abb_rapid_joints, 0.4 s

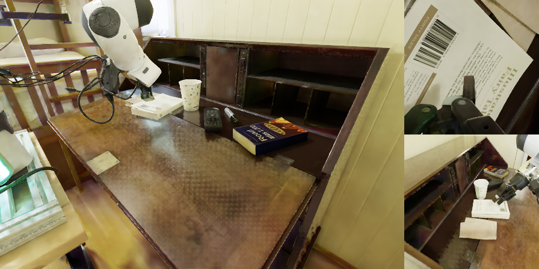R joints 1 1 -8 -153 105 144 -68, 470 23 69, 54 50 -68, 35 60 72, 52. Camera 88 -655 286, 61 63 -48, 72 -70 0
MoveAbsJ [0.9,1.1,-8.5,-152.8,105.1,144.1,-68.0], vmax, fine, tool0;
g_MoveTo 52.2;

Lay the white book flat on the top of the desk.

MoveAbsJ [-5.6,-5.2,-16.2,-168.7,117.6,128.8,-76.7], vmax, fine, tool0;
g_MoveTo 51.9;
